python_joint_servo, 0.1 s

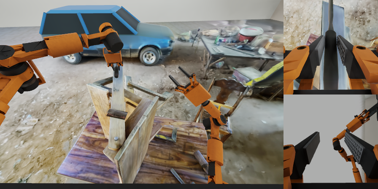R joints 122 -99 -64 -71 103 79 20, 556 -158 756, 41 72 56, 0 62 -79, 51. L joints -16 89 13 -55 -80 73 -65, 749 162 670, 56 8 -82, 14 -99 0, 24. Torso joints 240. Base. Camera 53 1 1061, 75 0 -66, 0 -100 0
right.servo_j([2.138, -1.720, -1.112, -1.241, 1.793, 1.379, 0.347])
right.gripper.move(0.051)
left.servo_j([-0.285, 1.561, 0.229, -0.960, -1.389, 1.273, -1.139])
left.gripper.move(0.024)
torso.move(0.240)
base.move(0.000, 0.000, 0.000)

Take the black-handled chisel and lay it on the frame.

right.gripper.move(0.052)
left.servo_j([-0.282, 1.563, 0.229, -0.955, -1.387, 1.273, -1.137])
left.gripper.move(0.000)
